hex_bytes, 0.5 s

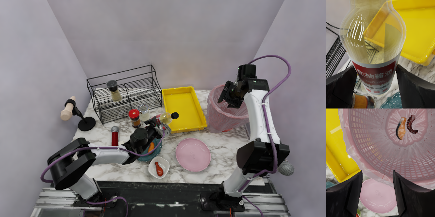R 322 577 510, 4 81 58, 90 22 -38, 52. L -21 673 453, 56 5 83, 63 61 -47, 64. Camera 846, 0 78 63, 100 0 0

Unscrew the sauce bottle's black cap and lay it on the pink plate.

59D5EE7428F7654AEF67A800800800800800800BC3
